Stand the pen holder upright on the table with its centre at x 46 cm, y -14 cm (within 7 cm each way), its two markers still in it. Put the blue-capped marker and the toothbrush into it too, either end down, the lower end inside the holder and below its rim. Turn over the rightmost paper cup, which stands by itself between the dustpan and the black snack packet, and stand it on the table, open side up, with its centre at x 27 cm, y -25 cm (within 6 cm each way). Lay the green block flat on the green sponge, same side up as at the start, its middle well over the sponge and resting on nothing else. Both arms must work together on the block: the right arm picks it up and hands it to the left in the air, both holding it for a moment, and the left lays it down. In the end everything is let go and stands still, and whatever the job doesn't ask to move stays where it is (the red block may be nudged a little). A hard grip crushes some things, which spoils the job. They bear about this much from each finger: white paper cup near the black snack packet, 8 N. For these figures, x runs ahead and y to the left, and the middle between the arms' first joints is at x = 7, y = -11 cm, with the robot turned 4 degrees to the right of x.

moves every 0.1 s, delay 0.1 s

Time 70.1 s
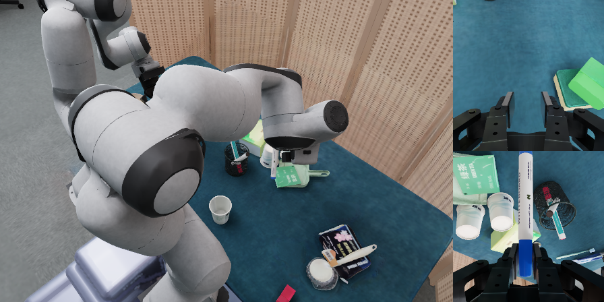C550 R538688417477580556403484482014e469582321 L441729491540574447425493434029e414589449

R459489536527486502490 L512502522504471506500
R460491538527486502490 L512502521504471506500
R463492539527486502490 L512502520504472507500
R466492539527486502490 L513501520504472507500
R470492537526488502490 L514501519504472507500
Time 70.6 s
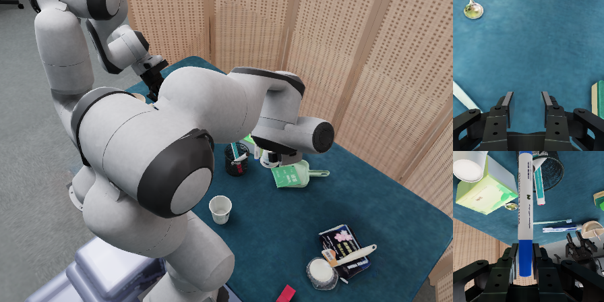C550 R523687430465560572408490463014e472582321 L447728501552578466454493412029e411587447

R474491536524489502490 L514502519503472506500
R482490531520492501490 L513502518503472506500
R488488526517494501490 L512503518503472507500
R495487520513496500490 L510507516503472507500
R498487515510498500490 L508510513503472507500
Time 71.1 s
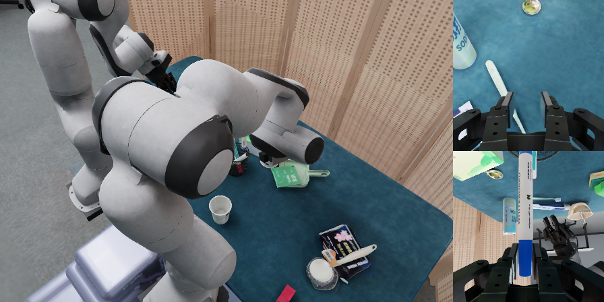C550 R516688438457546578412497453014e478582326 L454727511557582489487496401029e410586444

R500487512508499500490 L503517508502473507500
R500486511507499500490 L499523503502474508500
R500486510507499501490 L495522499501481508500
R499487510507499501490 L492524497501486508500
R500490508505500501490 L491524498501490507500
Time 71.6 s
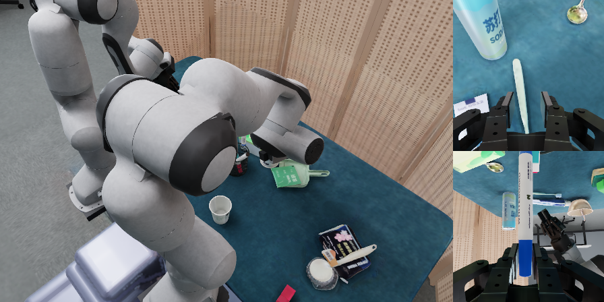C550 R516686440456543579412499452014e479582327 L457731513556583507517497401029e413587443

R500495505503500500490 L490523499501492507500
R500498502 L490523499501493507500
L490521500502495508500
L491520500502497508500
L492520501502498507500
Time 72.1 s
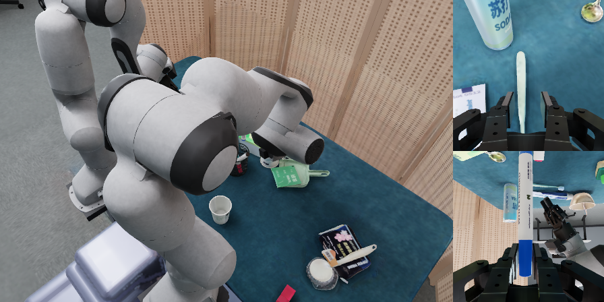C550 R516684441456540580412500452014e479582327 L457735513554583512527497404029e417588444

L493518502502498507500
L492516503502499507500
L493513503502500507500
L493512502502501506500
L493510502502501506500
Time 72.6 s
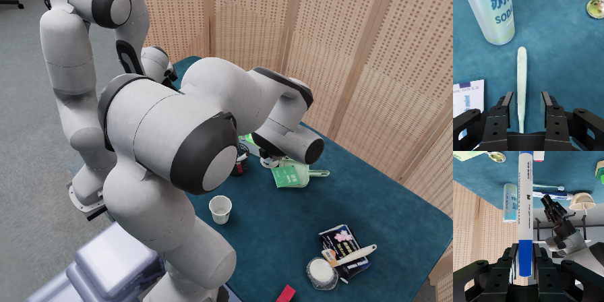C550 R516684441456540580412500452014e479582327 L457737513553584514529497404029e420589445

L493510502502501506500
L494509501501501505500
L496507501501500504500
L498504501
L499501501
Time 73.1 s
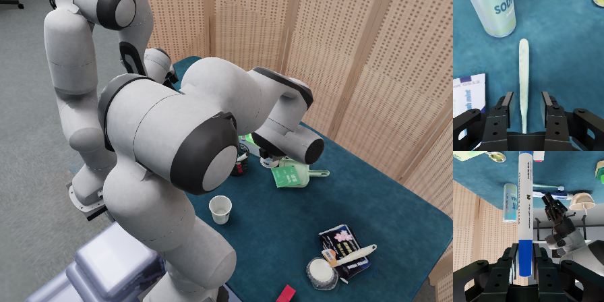C550 R516684441456540580412500452014e479582327 L455740513548586515529500404029e423590445

hold
L499498501
L499498500
L499498500
L499498500
L500498500
L500498499
L500498499
L501498499
L501498499
L501498499
L501498499
L501498499
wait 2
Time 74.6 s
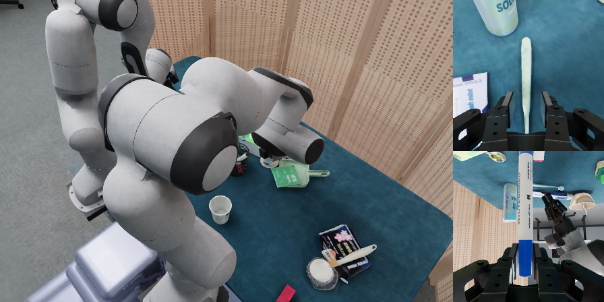C550 R516684441456540580412500452014e479582327 L455740514548586515529501404029e423590445

hold
L499500498
L499501498
R500507499 L499503499
R500513499 L500506500
R501528498 L502512501
R502540499 L503519502
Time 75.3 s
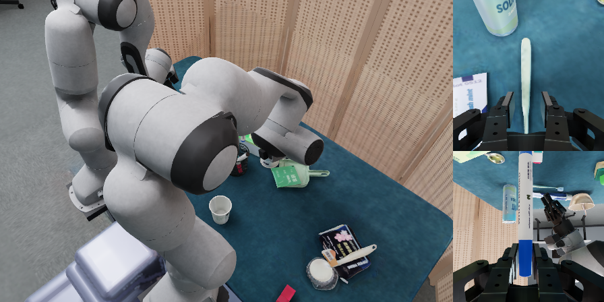C550 R515686440456540580412499452014e480582329 L455739514548586516530501404029e424590446

R503538499 L503520502499501500500
R504543500 L503525502
R506544500 L503526505
R506539501 L503525507
R507536502 L503522507
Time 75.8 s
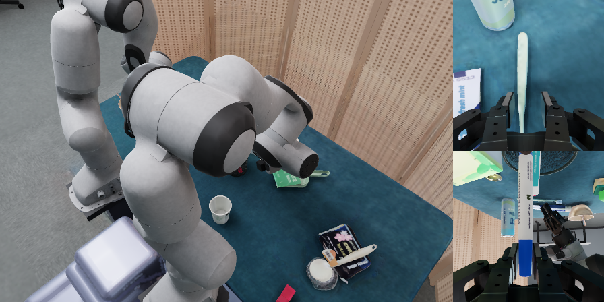C550 R515701439456541580412499452014e487583336 L455744512549586515530500405029e427592447

R507531503 L503518507
R508526505 L504515507
R508521505 L504513507
R508517506 L504511506
R507513505503499500490 L504511506
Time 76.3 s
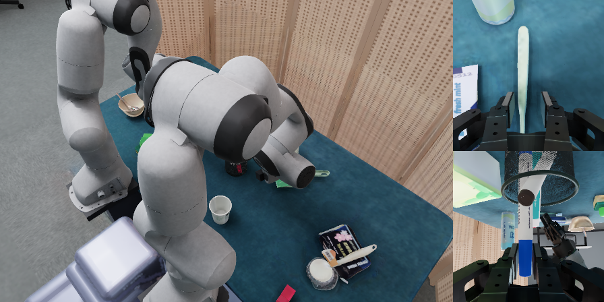C550 R515711438456542579412499452014e493586343 L455747513548586515530500405029e430594449

R506511505503499500490 L504510506
R506511505 L504510506
R506511505 L503509505
R506511504 L501507503
R506510504 L500504502
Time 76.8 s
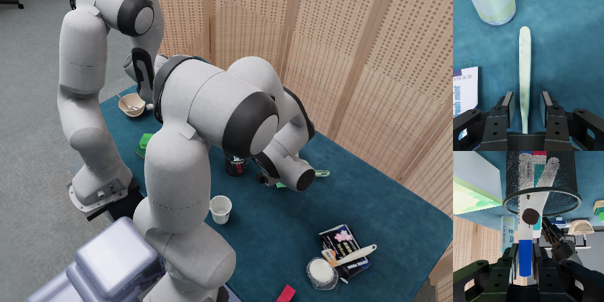C550 R515714438456542579412499452014e496587346 L456749514549586515529500404029e432596450

R506507504 L500501501
R506504504
R506502504
R506501504
R505502504 L500500500500500500471
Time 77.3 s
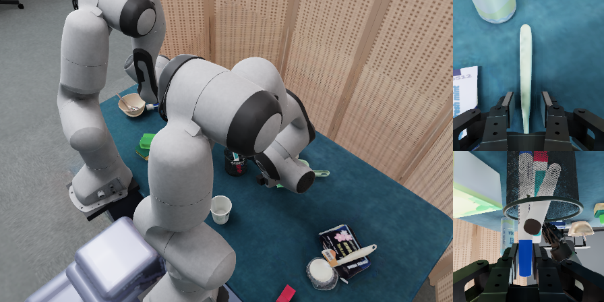C550 R516715438456541579413499451014e497588348 L456749514548586515529500404029e433596450

R503502503 L500500500500500500471
R501502501 L500499501500500500475
L499497500500500500485
L499497499500500500491
L499497498500500500491
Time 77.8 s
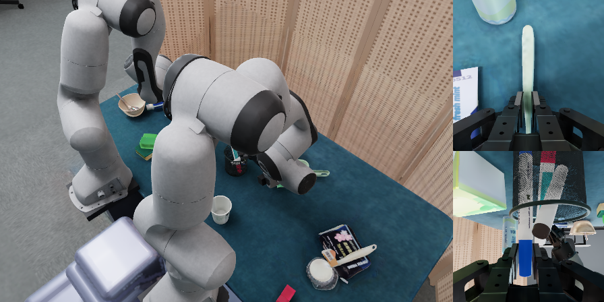C550 R517716439455540580413500451014e499589349 L456749514549586515529500404009e433596450

L499497498500500500491
L499497498
L499497498
L499497498
L499497498
L499497498
L499497498
L499497498
L499497498
L499497498
L499497498
L499497498
L499497499
L499498499
L498499500
hold
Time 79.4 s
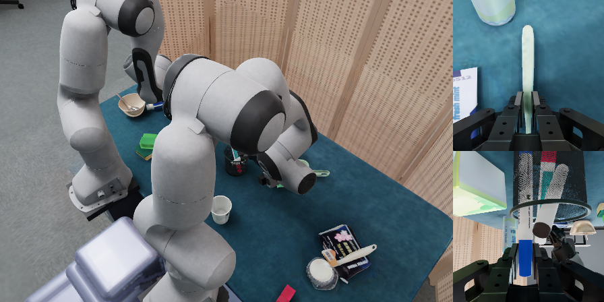C550 R517716439456540580413500451014e498589349 L456748514549586515529500404009e432596450

hold
hold
hold
hold
hold
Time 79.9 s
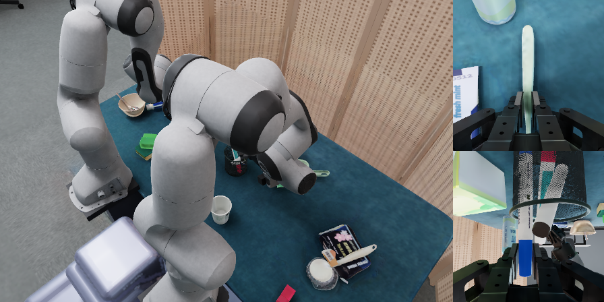C550 R517716439456540580413500451014e498589349 L455748514549586515529500404009e432596450

hold
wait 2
R500500501500500500517 L500494500
R500500501500500500517 L500488499499499501491
R502497497500500500517 L501474497497497501491
R504493494500500500509 L502461493495494502491
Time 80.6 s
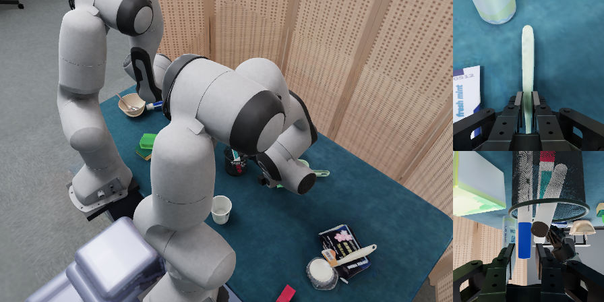C550 R517716439456540580413500451030e498588348 L454746514547587514528501404009e429594448

R504492493 L504460492495494501491
R507486487 L507454487493492501491
R509481481 L507453483491490502491
R511477476 L507450480489488503491
R508480479 L507460482491489501491
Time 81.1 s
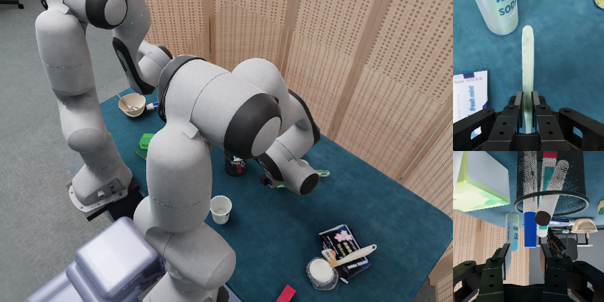C550 R520711436457540581412501453031e495587344 L456732512540591510534495406009e415587441

R512471470499499501528 L509451477489486503491
R515462462499498501528 L509442471486484505491
R520453454499498501525 L511430466482480508491e426493443
R523447450499499501517 L512417462480477510491e432496434
R515460462499499501509 L506429467483480509491e446499442
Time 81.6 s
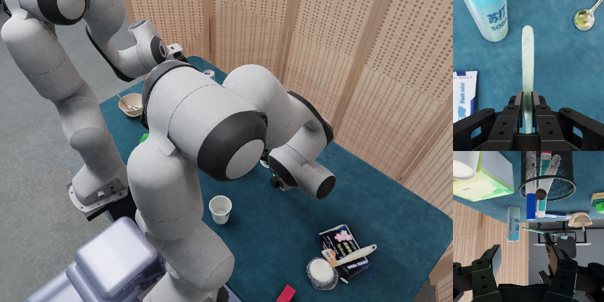C550 R527699424456540581412501452059e489583333 L461717506535594501544485412009e396583431

R509469469 L500432470484481511491e458501445
R504478475 L498438474486482511491
R504481475498498501500 L500446477486483510491
R504486479 L500464484489487508491
R505488482 L505472479488487509491
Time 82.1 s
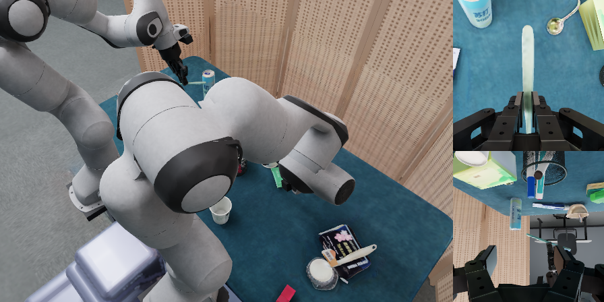C550 R531688415457539581412501453060e481582323 L463694496527596492561477424009e383583416

R503490484 L508476474487487510491
R502492486498498501500 L511478471486487510491
R501495488498498501500 L514482466486487510491
R501498490498498501500 L517487462486487510491
R500500492498498500500 L520491456485486510491
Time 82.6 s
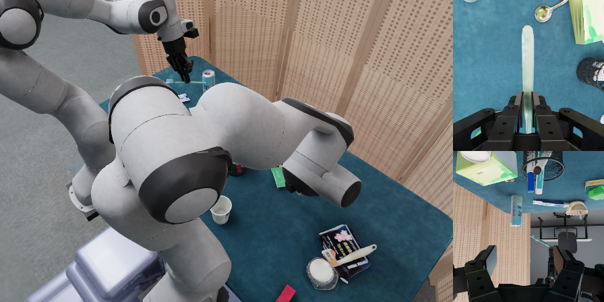C550 R532685413457539582412501453060e478582321 L467687486518597482573474436009e382584413

R500501493498498500500 L517494465488489507491
R499502493498498500500 L519496464488489507491
R499502493498498500500 L520496461487489507491
R500501494 L523496456486488508491
R501500496 L520497463488490507491
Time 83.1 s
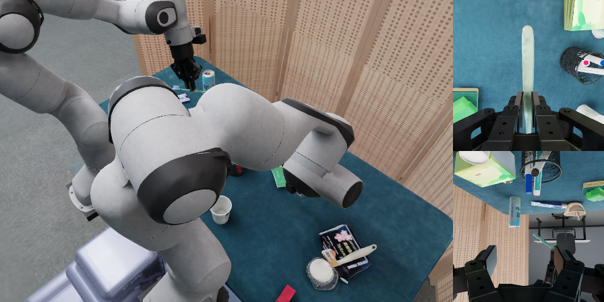C550 R532685411456540581412501452060e478582320 L473686472514595472581473448009e383583412

R501499498 L521497462487489507491
L522497460486488508491
L525498456485488508491
L522498464487490508491
L523499462487490508491
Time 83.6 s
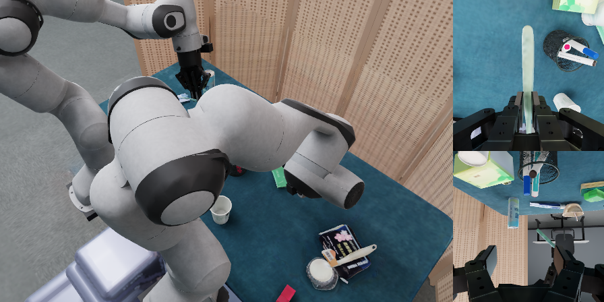C550 R532685411456540580412500452060e478582320 L479685458511592463588473461009e384583412

L524499460486489509491
L527498455485488509491
L523498463487490508491
L523498462487491509491
L524498460486490509491
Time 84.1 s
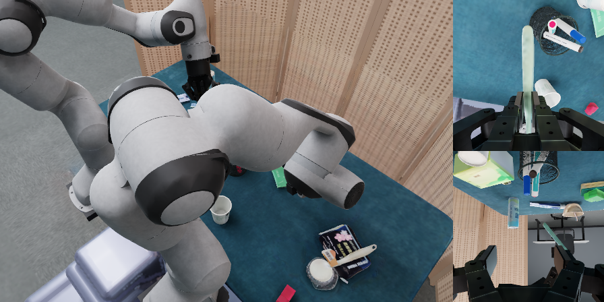C550 R532685411456540580412500452060e478582320 L485685445510588454593476474009e386583413

L526497457485489509491
L523498463487491508491
L521498466488492508491
L519497470488492508491
L518497472489493507491
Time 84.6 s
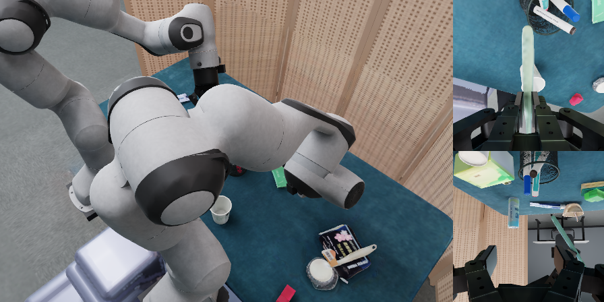C550 R532685411456540580412500452060e478582320 L491685432510583445597480486009e389582414

L517497475490494507491
L515497478491494506491
L514497480491495506491
L513497482492496505491
L512497483492496505491
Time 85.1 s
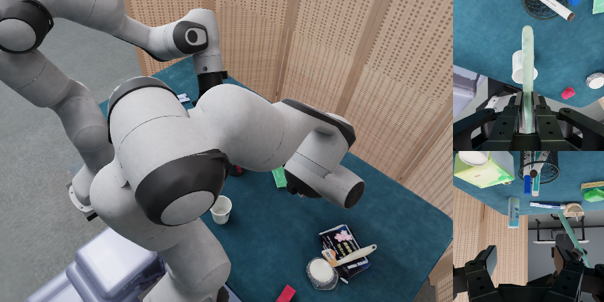C550 R532685411456540580412500452060e478582320 L494685426510580441598482492009e391582415

L512497484493496505491
L512497484493496505491
L511497485493497505491
L510498488494498504491
L509498491494498504491
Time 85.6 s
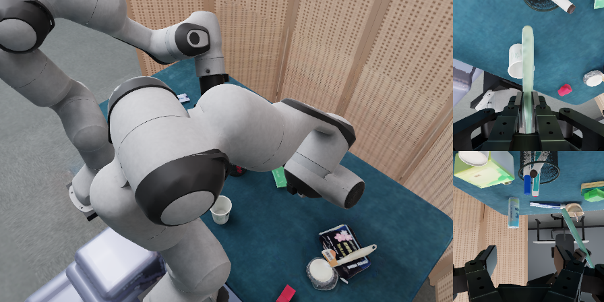C550 R532685411456540580412500452060e478582320 L495685423510579439599484495009e392582416

L508498492495498503491
L508497492495498503491
L508497493495499503491
L507498494496499503491
L505499496497500502491
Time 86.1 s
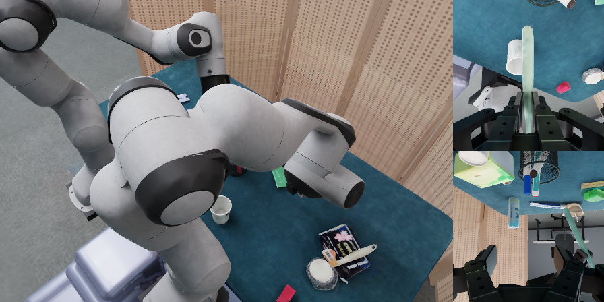C550 R532685411456540580412500452060e478582320 L497685422509577437599486497009e393582416

L503500498
hold
hold
L498499501
L498499501
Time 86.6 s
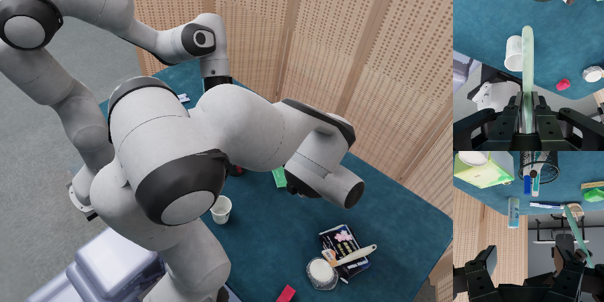C550 R532685411456540580412500452060e478582320 L498685421508576435599487497009e395582417

L498499501
L498499501
L498499501
L498499501
L498499501
L498499501
L498499500
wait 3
L498501500
L498502500
L498502500
L500508502
L502514505
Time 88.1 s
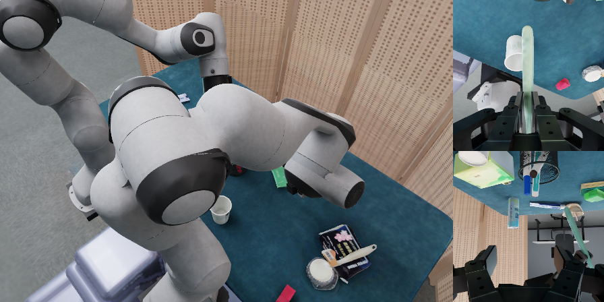C550 R532685411456540580412500452060e478582320 L497684421508576435599487497009e396582417

L505527510
L508539515
L510539515
L512545516
L514548517
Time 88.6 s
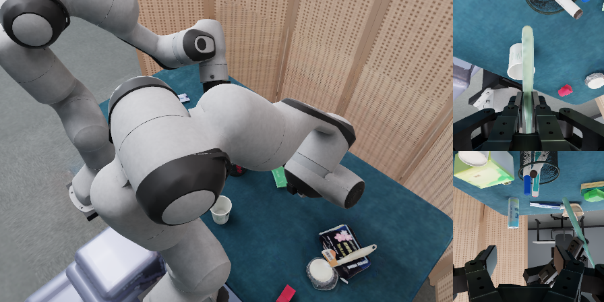C550 R532685411456540580412500452060e478582320 L497693424507576435599488497009e400582420

L514542516
L515545517
L516545518
L516541517
L516542519
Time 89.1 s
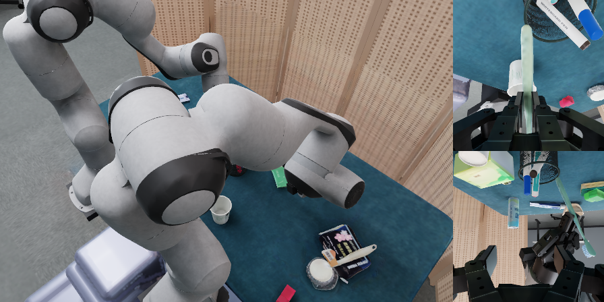C550 R532685411456540580412500452060e478582320 L499704427508574434599488498009e409583425

L514548522
L512553523503501499491
L511557525504501500491
L500500500500500500491
hold
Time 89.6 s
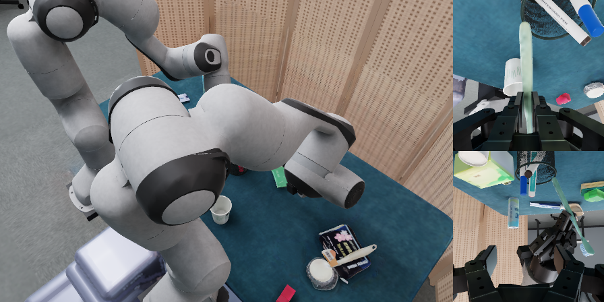C550 R532685411456540580412500452060e478582320 L500704427509573432599487499009e410583427

L499495498
L499496498
L499496499
L499498499
hold
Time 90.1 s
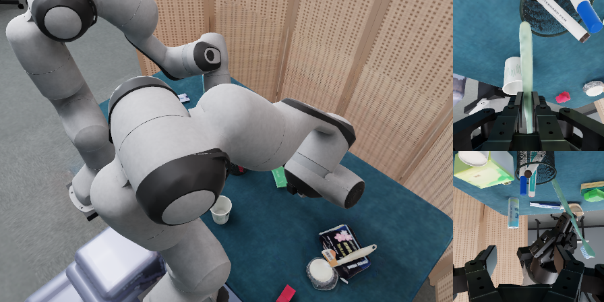C550 R532685411456540580412500452060e478582320 L500703427509573432599486498009e410583426

hold
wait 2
L500498499
L500495499
L503492500
L506491502
